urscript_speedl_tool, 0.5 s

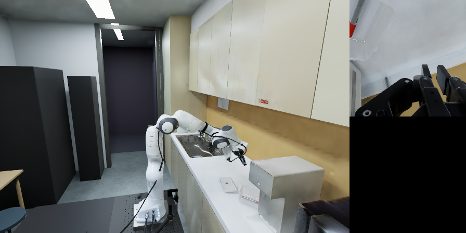R 518 615 1206, 50 84 19, 6 -25 97, 17. Camera 863, 0 21 98, 100 0 0

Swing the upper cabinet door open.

speedl(in_tool([-0.026, 0.128, -0.087, -0.40, -0.34, -0.48]), a=5)
rq_move(225)
